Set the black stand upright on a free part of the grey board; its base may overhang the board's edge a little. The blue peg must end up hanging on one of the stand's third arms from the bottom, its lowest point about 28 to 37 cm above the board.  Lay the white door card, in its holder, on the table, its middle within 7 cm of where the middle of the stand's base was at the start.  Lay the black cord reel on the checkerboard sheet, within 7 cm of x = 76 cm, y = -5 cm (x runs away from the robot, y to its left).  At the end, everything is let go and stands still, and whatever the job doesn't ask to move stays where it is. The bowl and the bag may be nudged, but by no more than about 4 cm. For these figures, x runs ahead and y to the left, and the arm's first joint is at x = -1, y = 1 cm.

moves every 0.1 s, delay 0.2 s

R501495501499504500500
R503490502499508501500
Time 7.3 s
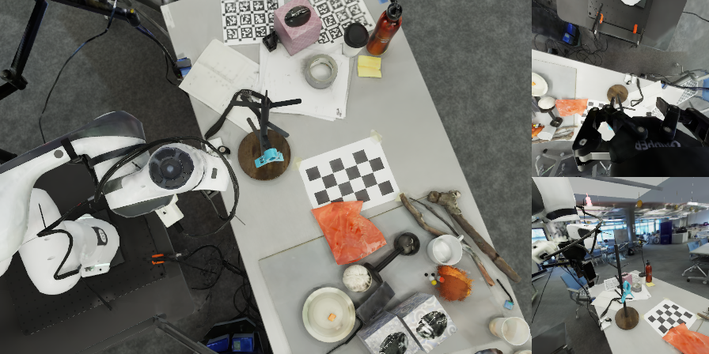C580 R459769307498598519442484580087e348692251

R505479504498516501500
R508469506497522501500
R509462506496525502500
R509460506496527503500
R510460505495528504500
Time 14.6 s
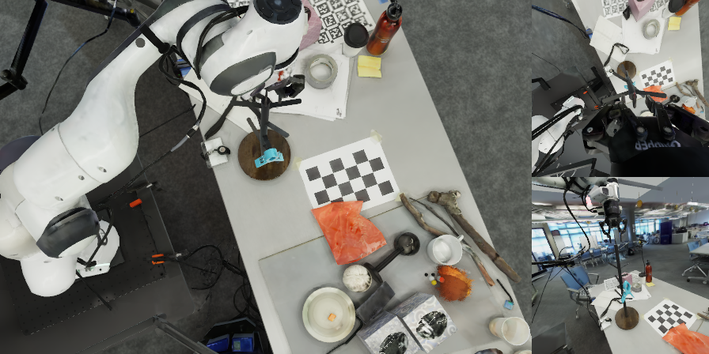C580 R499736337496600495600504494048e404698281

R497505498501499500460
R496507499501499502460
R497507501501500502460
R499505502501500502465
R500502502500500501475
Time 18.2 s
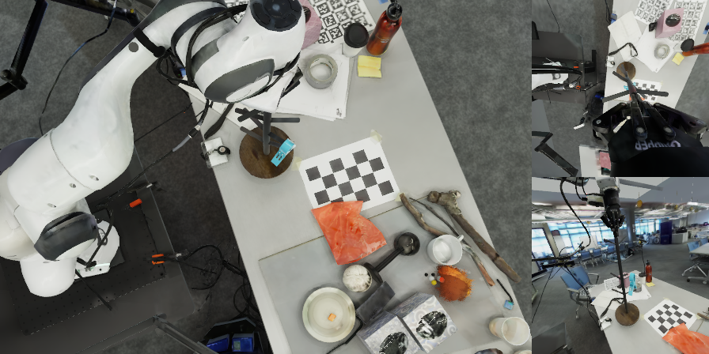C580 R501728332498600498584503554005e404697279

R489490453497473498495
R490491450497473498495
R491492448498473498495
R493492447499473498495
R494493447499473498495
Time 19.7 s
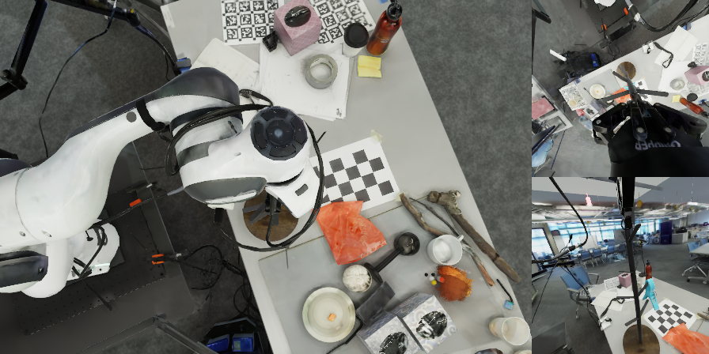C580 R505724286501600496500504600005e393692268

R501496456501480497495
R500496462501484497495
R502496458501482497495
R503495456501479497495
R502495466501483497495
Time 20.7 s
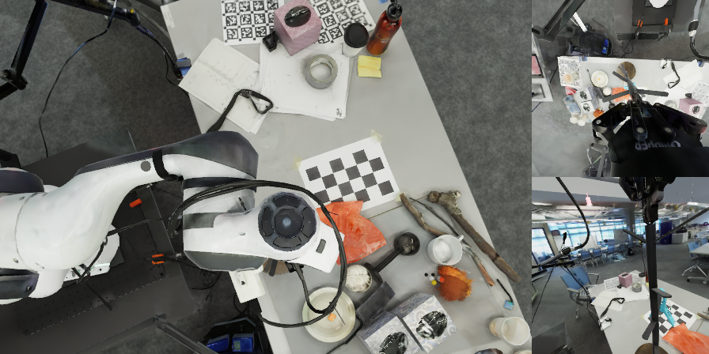C580 R508725262502600498456503590005e393692264

R509493473501482497495
R509492478501482497495
R508491481501483497495
R507491481501483497495
R505491482500484497495
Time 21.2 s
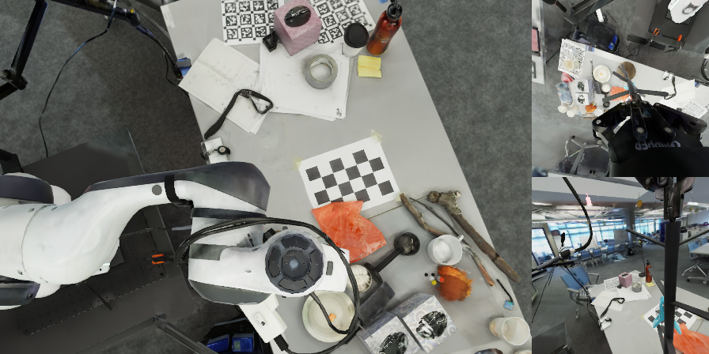C580 R510726253502600500436502576005e395692262

R504491483500485497495
R503491485500487498495
R503491485501484498495
R503491485501480498495
R502491487501480498495
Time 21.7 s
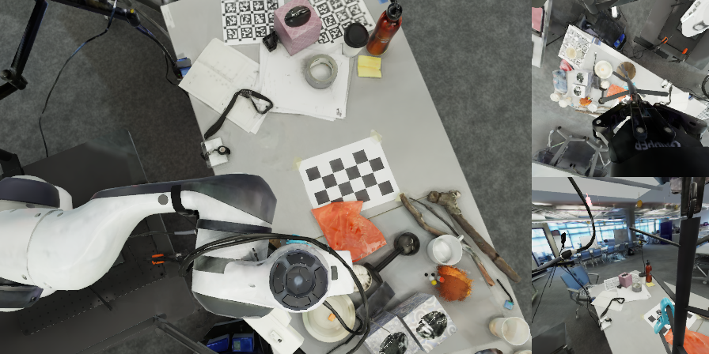C580 R512725249503600500420502560005e397693261

R500491488501483498495
R499491491501489498495
R498491493501494499495
R497491494501497499495
R497491494
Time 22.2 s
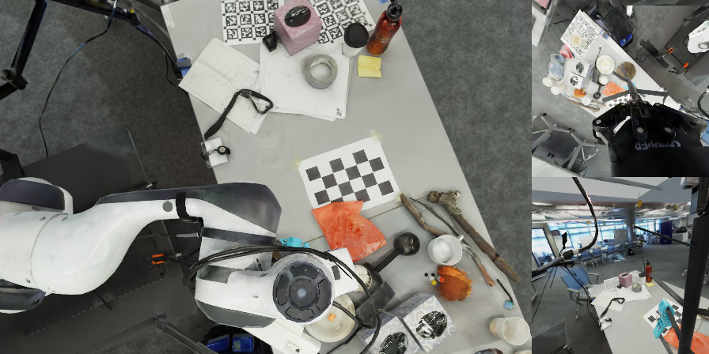C580 R513725247504600501411503546005e398693261

R496491494
R496491494
R496492494
R496494496
R497497498
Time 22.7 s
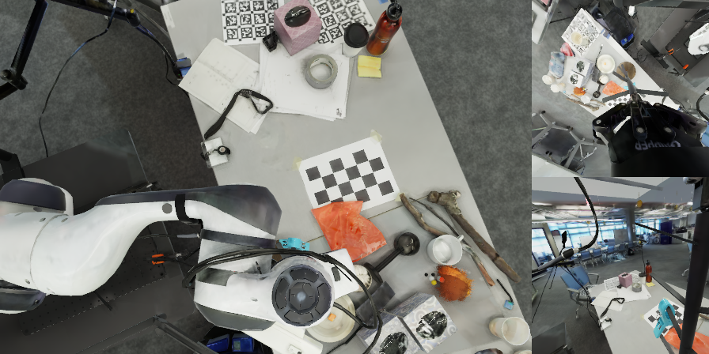C580 R513724246504600502411503545005e399694261

R498499501
R499501502
R499501502
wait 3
R499501502
R499501502499500499495
R499502503
R499503504
R499505504498500499495
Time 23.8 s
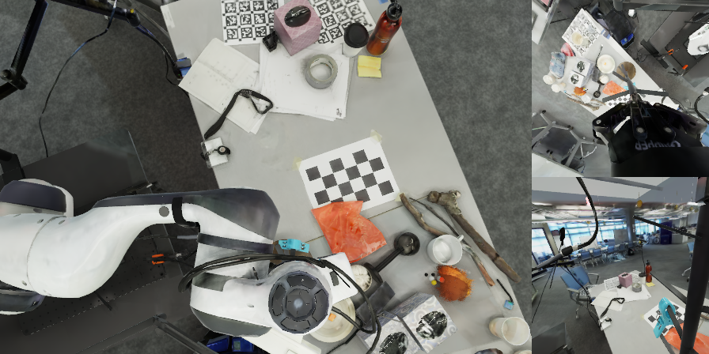C580 R512723246504600502411503545005e398693261

R500506503497501498495
R501511502497501498495
R502516499497502498495
R504521497497502498495
R504522495497502498495
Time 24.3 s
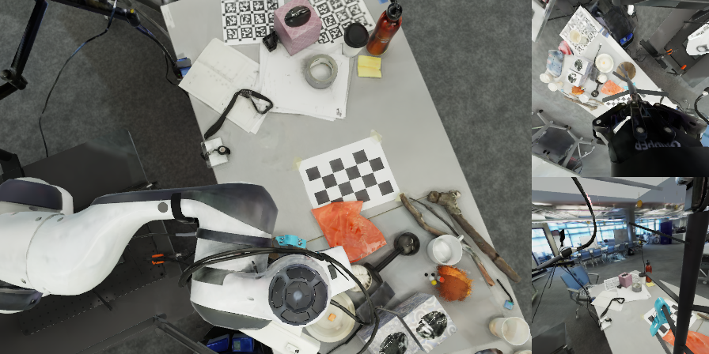C580 R512725248503600503410502544005e397693261

R504519494497502497495
R504516493497502497495
R503512492496502497495
R503510492496502497495
R503509491496502498495
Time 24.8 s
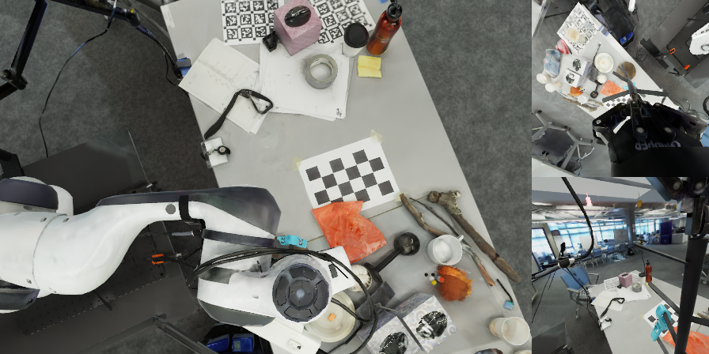C580 R513733248503600503410502544005e396692261

R503509491496502498495
R503508491496502498495
R503507491496502497495
R503505491496502497495
R502504491496502497495
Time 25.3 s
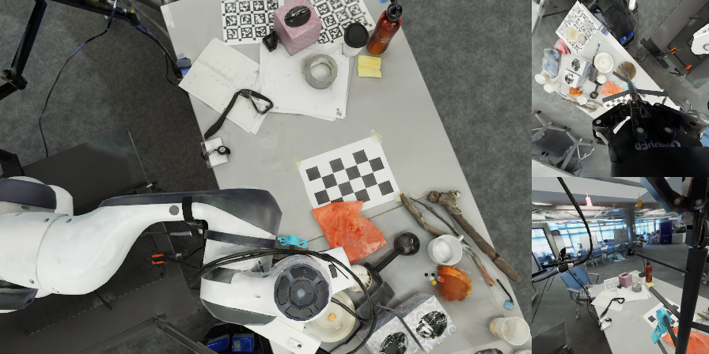C580 R513735248503600503410502544005e395692261

R502504491496502498495
R502504491496502498495
R503503491496502498495
R503503491496502498495
R502503492497502498495
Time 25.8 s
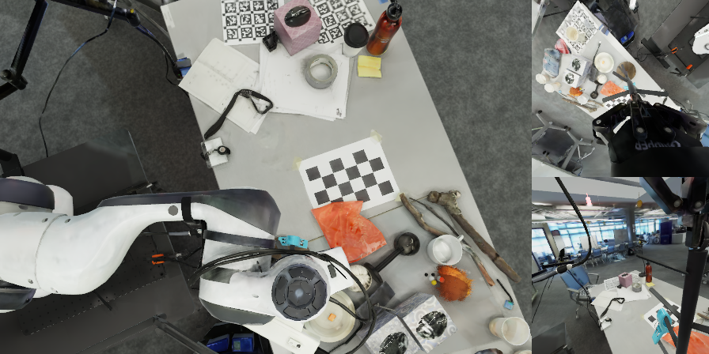C580 R513735248504600503410503544005e394692261

R501503494
R500502497
R500502499
R501502499
R501502499
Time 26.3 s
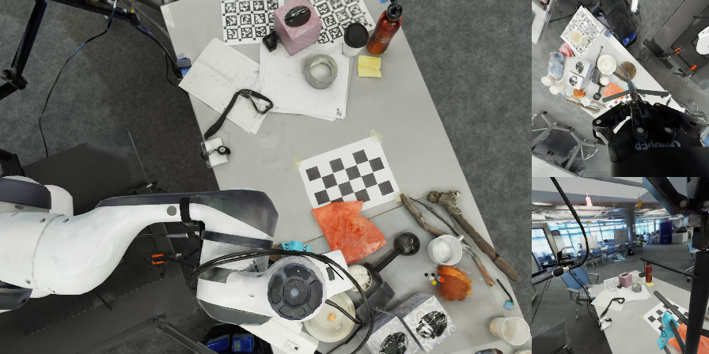C580 R513735246506600500411505546005e393692261

R502502499
R502502499
R501502499
R501502499
R501502499
R501502499
R501502499
R501502499
R501502499
R501502499
R501502499
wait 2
R501502500500499501540
R501502500500499501540
R500502501500499501538
R499499504502499501528
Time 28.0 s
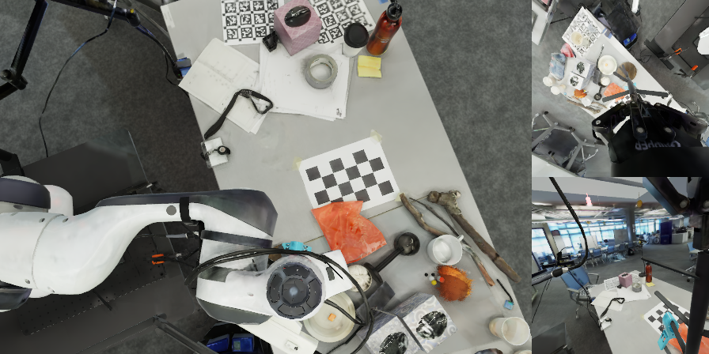C580 R514736244506600498411506546017e393692261

R498496505502499500519
R498495505502499500509
R497495505
R497495505
R497496504
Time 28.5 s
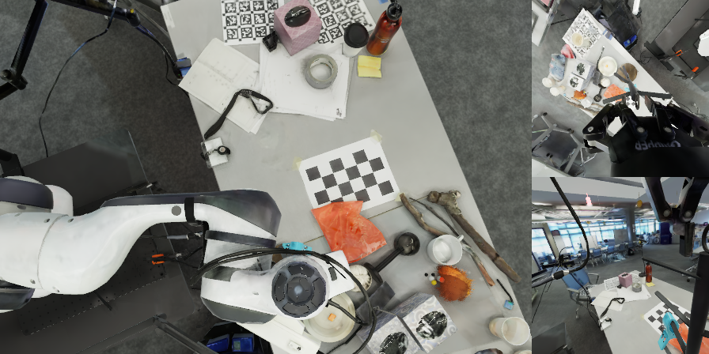C580 R514737245506600498411506545046e394692261

R497497504
R497498503
R497500502
R497500500
R503494509500501503500
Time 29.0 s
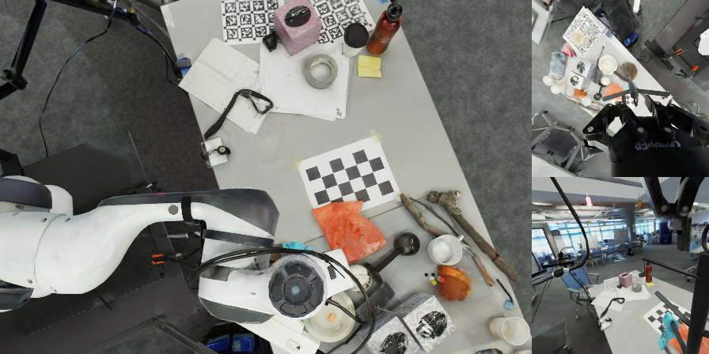C580 R514736246506600500411506545046e394692261

R508487518500501504500
R514488531496500506500
R520494541492499507500
R520500535491500507500
R519510532486499507500
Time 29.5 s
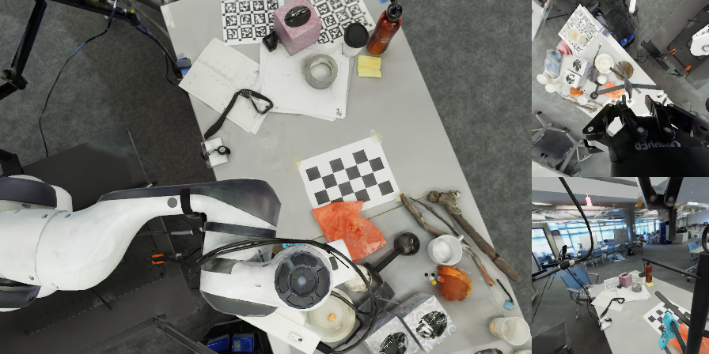C580 R514732255500600499409501542046e399694263

R516516529482499507500
R513515522482499506500
R512517526480499506500
R512518528479498506500
R511514521482499504500
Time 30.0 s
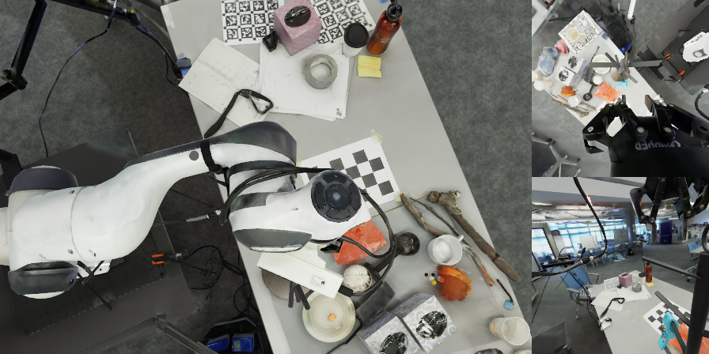C580 R516738268491598482407498537046e408698269

R512520522480498504500
R512524520478498505500
R511531517475497505507
R511538516473496505507
R510543509473495504512
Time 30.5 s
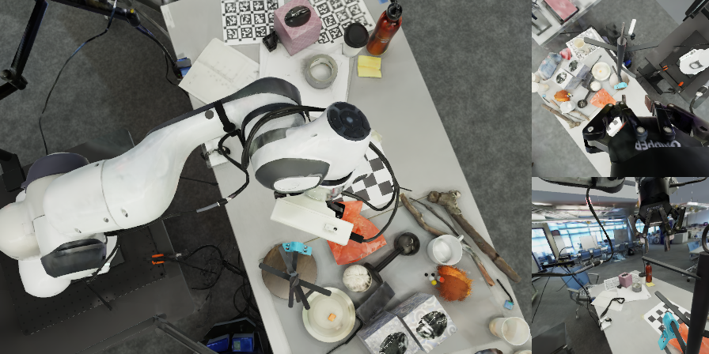C580 R517745277485591462405498531047e414702275

R508546503472495503506
R506534497479497501505
R504534494479497501506
R504535493478495500506
R504527493482496499505
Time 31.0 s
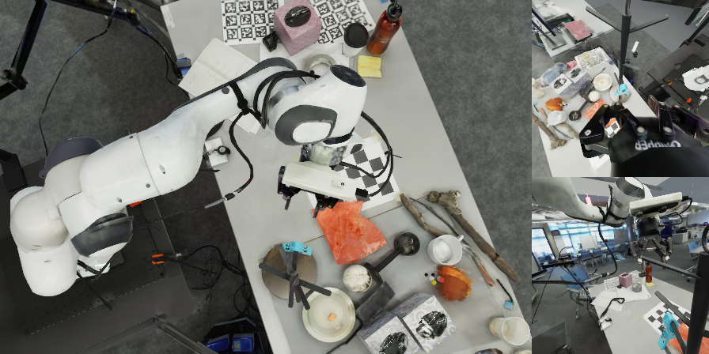C580 R518761280481576438403497526060e420708283

R505534495480495499506
R506538496478494500506
R508531496482494499505
R508536497480493499506
R508536497479493499506
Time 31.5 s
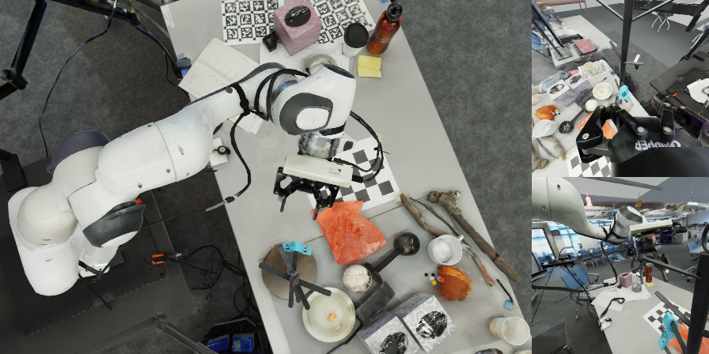C580 R517773279481560422402497521072e423712288

R508530497482493498505
R508530498483493498507
R508526498484493498507
R508522498486494498505
R508519498487494498500
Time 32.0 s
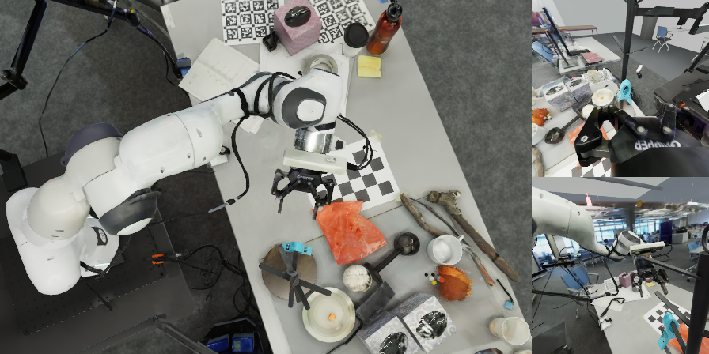C580 R517786278484542411401496516085e427718293

R508516499489495498500
R507510499491496497500
R506508499492496497500
R506506499492496497500
R505507500492496497500
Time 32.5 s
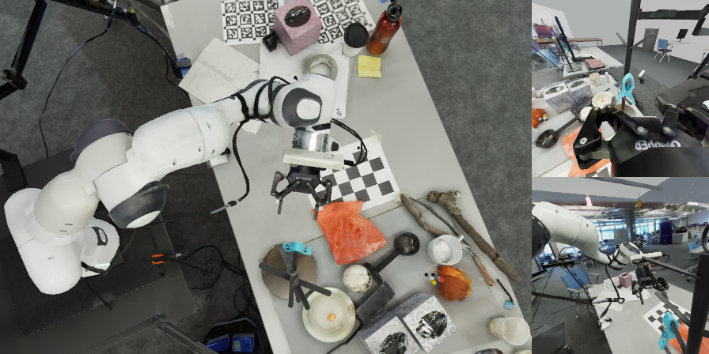C580 R518792277486535407401496514084e429722296

R505508500491496497500
R504509500491496497500
R504506500492496497500
R504504500493497497500
R504500500495497497500
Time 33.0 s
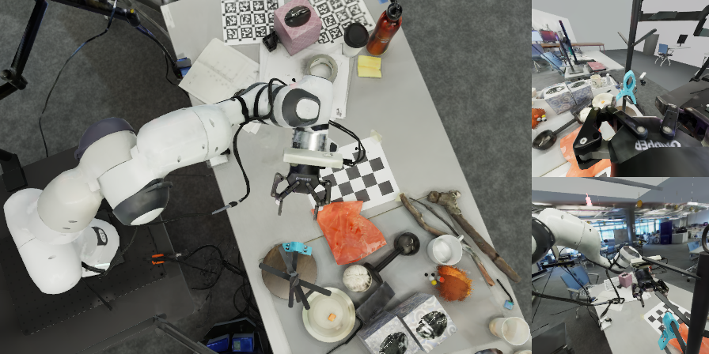C580 R518795277487530406401495512084e429724297

R504499500496497496500
R505498500496497496500
R505498501496497496500
R503499501497497497500
R502501501498498498500
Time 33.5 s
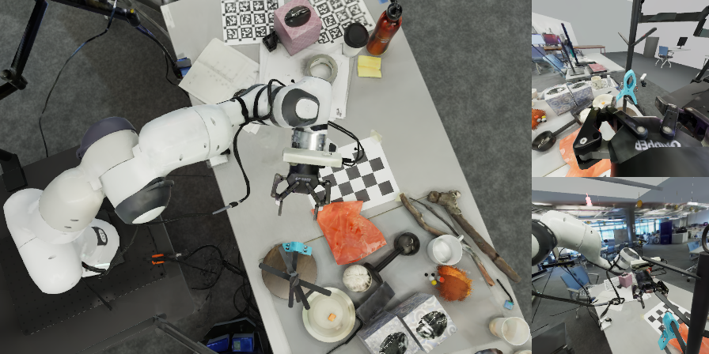C580 R519794277489527405401497511084e430725298

R501502500
R501502500
R501502499
R502501500
R502501500
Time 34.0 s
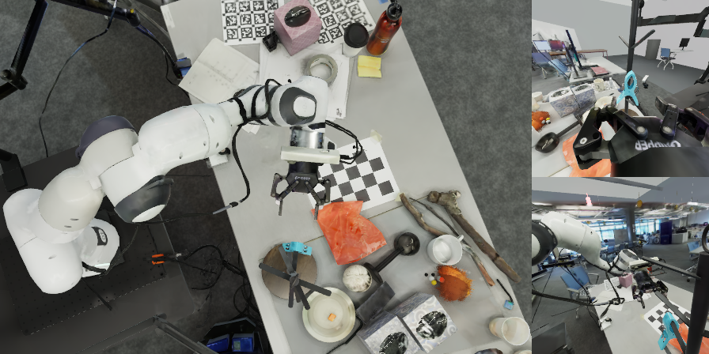C580 R519794277490525404401499510084e430725298

R502501500
R502503495500501500500
R502505490
R502508479499503501500
R502511471498504501500
R502510474498504500500
R501510475499503500500
R500509478
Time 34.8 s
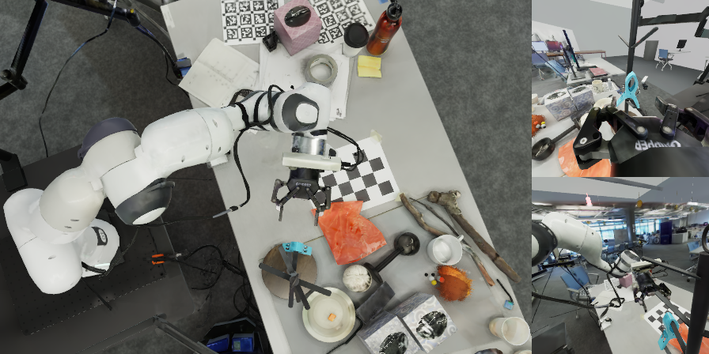C580 R519796270486524404401499514084e431726297

R499507481499501500500
R498506483
R498504485
R498503487
R498502488
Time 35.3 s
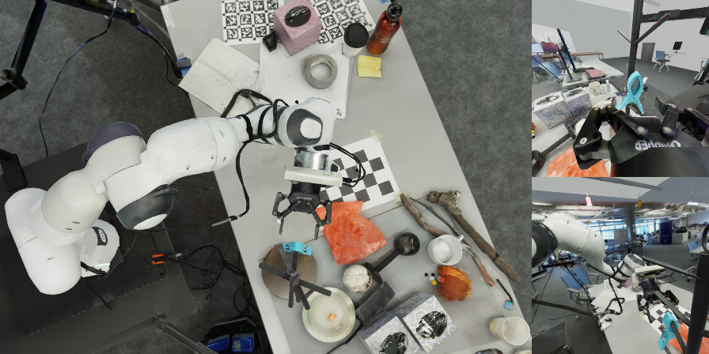C580 R519799264485522404401499515084e432726295

R498501489
R497500489
R497499489
R497498491
R497498494
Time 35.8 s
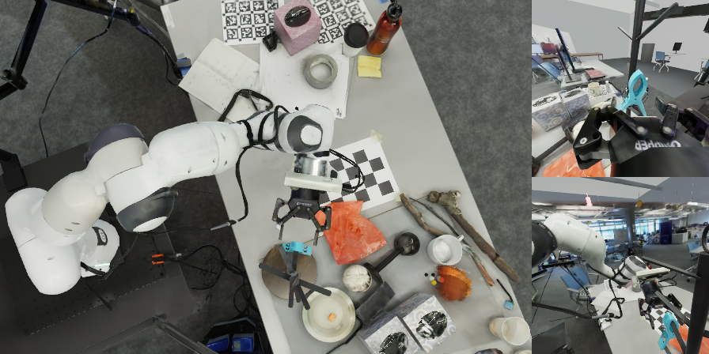C580 R518800261485521404401499515084e432726294

R498497496
R498497497
R498497497
R498498497
R498498497501500500460
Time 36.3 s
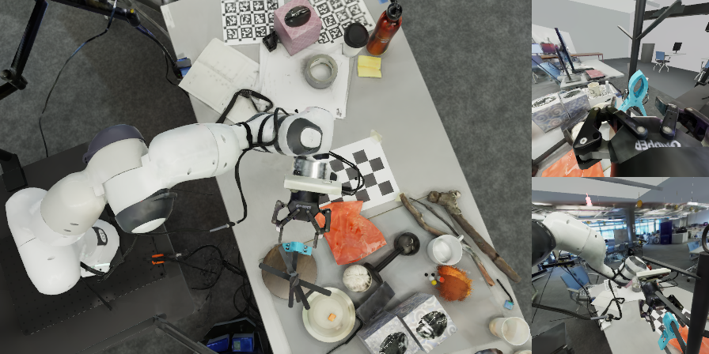C580 R518800260485522404401499515084e432725293

R499498498501500500460
R499499499501500500460
R500500500501500500460
R500501500500500500460
R500501500500500500460
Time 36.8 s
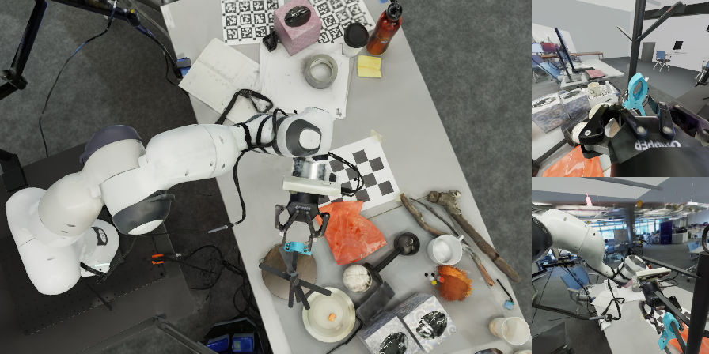C580 R518799259485523404401499515056e431724293

R499501500500500500460
R499501500500500500460
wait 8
R500499501
R500496501
R500492502
R500487503
R501481510
R502477518
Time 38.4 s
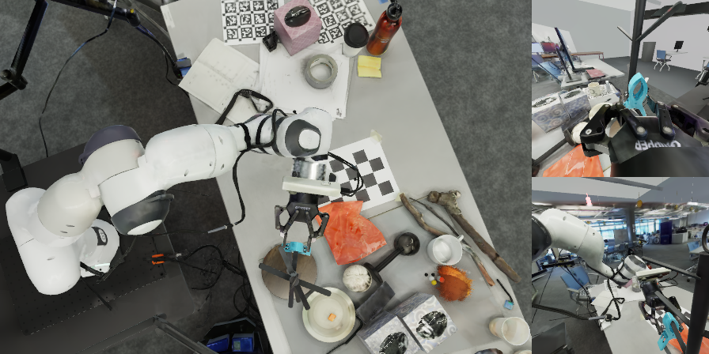C580 R518799259486523404401499515056e430723293

R500474524500499501490
R499471528501497502490
R493469525503493504490
R487466519505489505490
R481464511507483506490
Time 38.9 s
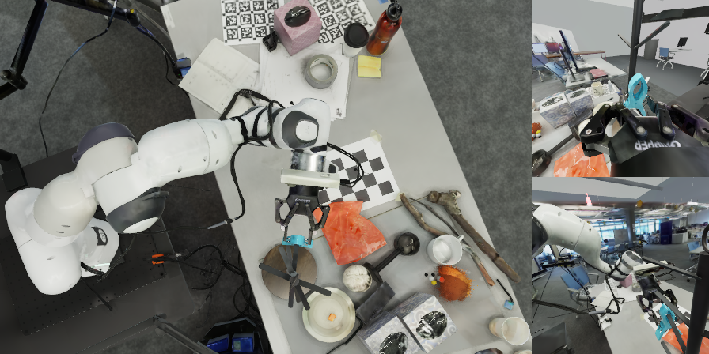C580 R518794266490526404401501511056e426718292

R477464505509478506490
R474464500510475506490
R471464498511474506490
R470465497511474506490
R470466497511474506490
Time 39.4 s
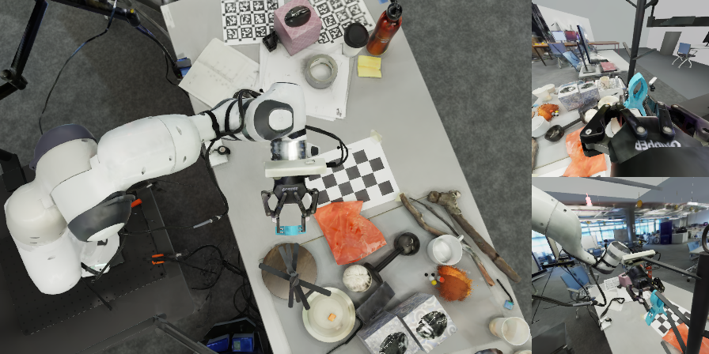C580 R512784270510536407401497488056e411704286

R474470496509477506490
R479474496507480505490
R487482496504487504490
R495488497501492503490
R502492498499495502490
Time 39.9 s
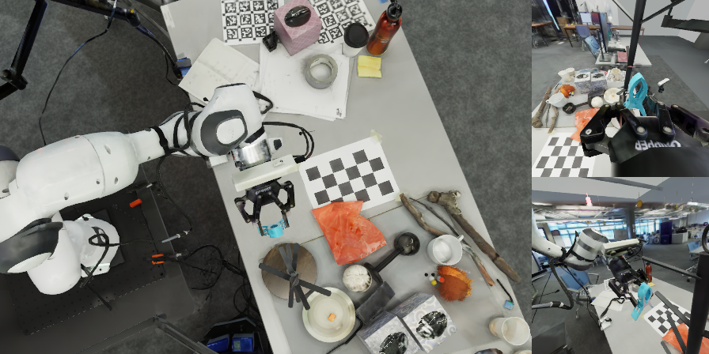C580 R503775270530548418407496464056e390691275

R507494499499497502490
R509494500499497502490
R509493500
R508492500
R507493501
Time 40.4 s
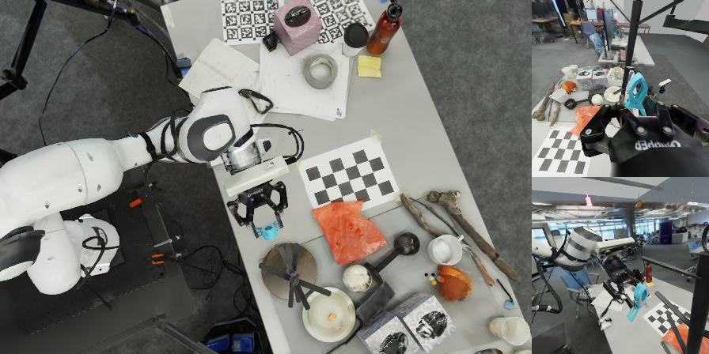C580 R501775270532549419408494460056e385690272

R505494502
R503497502
hold
hold
hold
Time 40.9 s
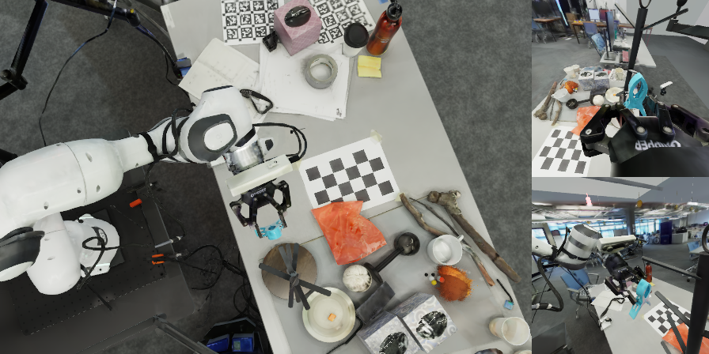C580 R503773270533549419409494459056e384690272

R500502500
R500498498
R501493497
R502486494
R502479492499501500490
R502481489
R501484486
R501492483
R502499482
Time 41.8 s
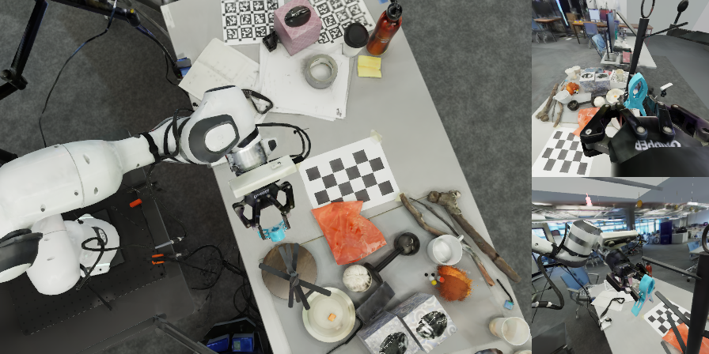C580 R505769268533549419409494459056e384690271

R504504482
R505508482
R504508487
R504510488
R503510490
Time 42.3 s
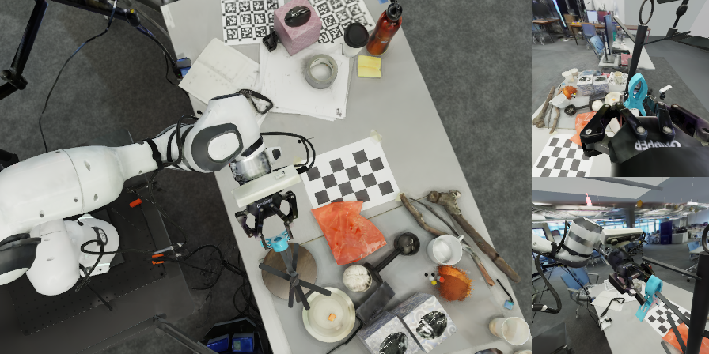C580 R507769262531548418408493461056e384690271

R503509491
R502508493
R502509494
R502510494
R501511495
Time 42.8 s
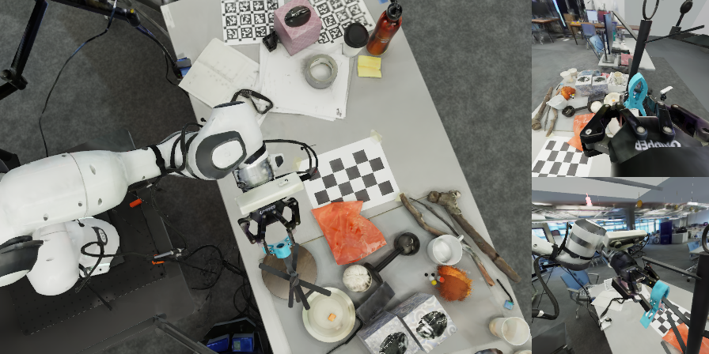C580 R508770259531548418408493460056e385690270

R501511496
R500511497
R500509498
R499507498
R499506498
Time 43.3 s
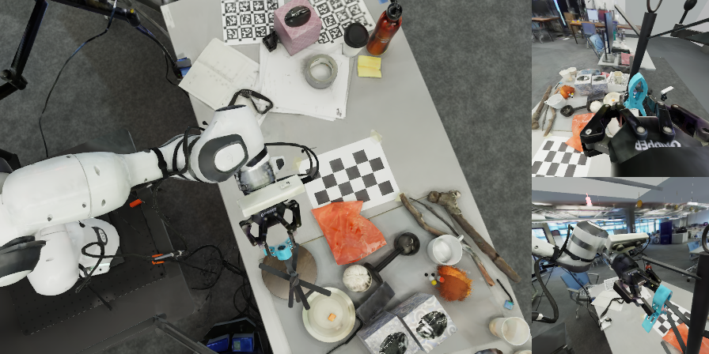C580 R508772259531548418409492460056e386690271

R499505498
R499505498
R499505498
R499504498
R498503498
hold
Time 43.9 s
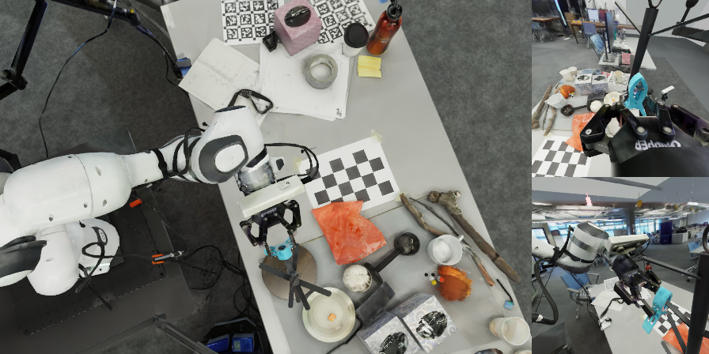C580 R508774258532549419409493460056e386690271

hold
R499499501
R498499501
R498499501500500499522
R498499501500500499522
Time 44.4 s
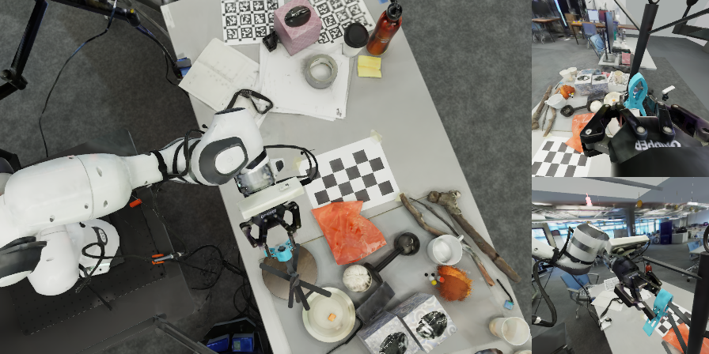C580 R508774258532548419409493460056e386690270

R498499501500500499522
R499498501500500500515
R500498500500500501506
R500498500
hold
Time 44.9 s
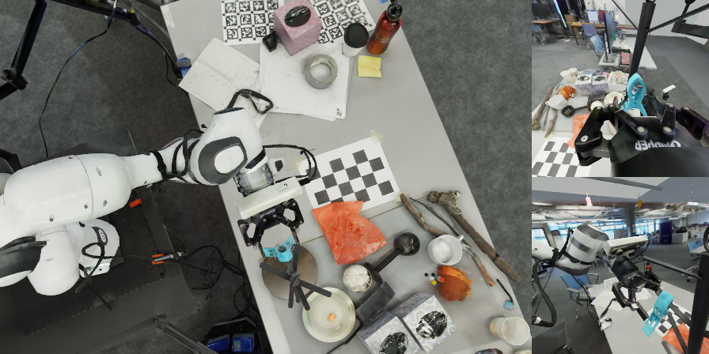C580 R508774258533548419408495460078e386690270

hold
hold
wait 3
R497496506
R495492513
R490486525
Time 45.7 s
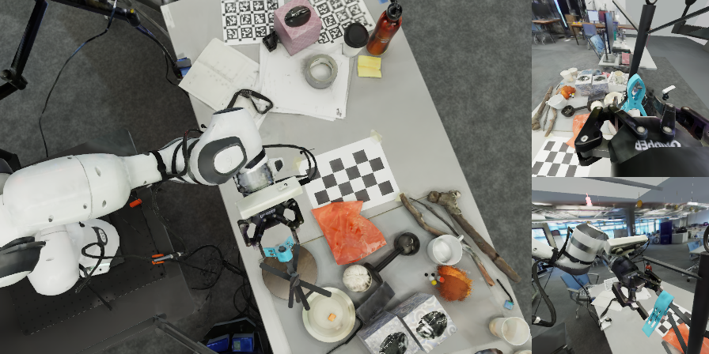C580 R508774258533548419409494460078e386690270

R485481534501502500500
R481485538503506499500
R480491538505509498500
R480504534509515497500
R482514530512520495500
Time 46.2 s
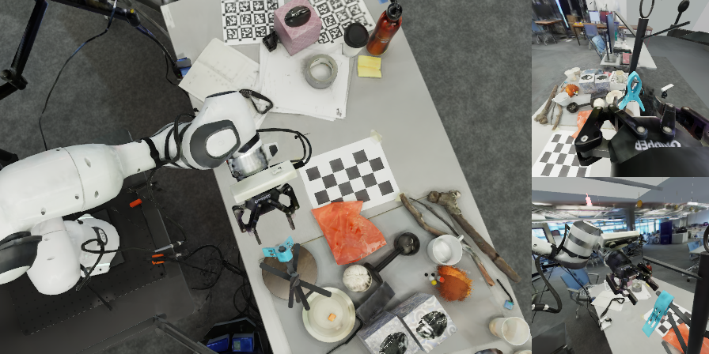C580 R503769270532550419408496461078e385690272

R484522528513524495500
R487527528514525494500
R488529529514526494500
R488530530514526494500
R487529530513526494500
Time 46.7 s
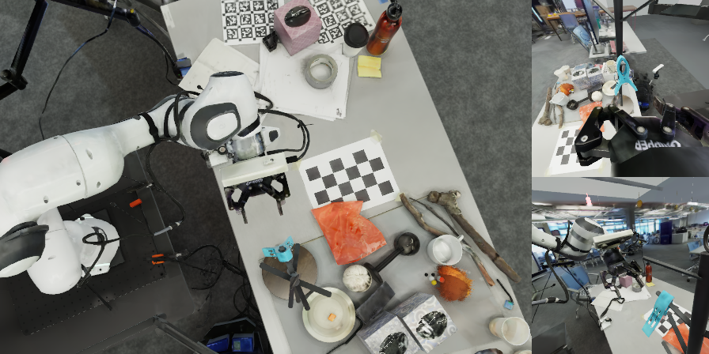C580 R497775278518562423402506482078e387691274

R486528531513527494500
R486527531513527494500
R485527531514527495500
R485527531514526495500
R486527530514526495500
